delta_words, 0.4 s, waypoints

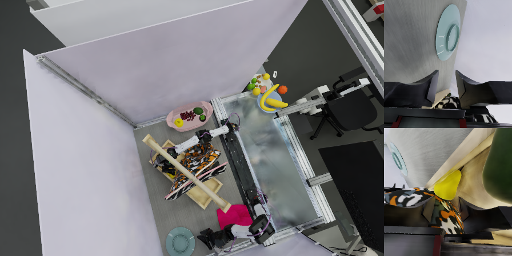R -159 1373 -23, -14 76 -64, -15 62 77, 64. L 58 1348 -477, -77 50 -40, -44 -87 -23, 45. Camera 1432, 0 97 23, 100 0 0

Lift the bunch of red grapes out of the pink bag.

R right 1 up 15 away 5 tipaway 0 open 1 L right 0 open 1
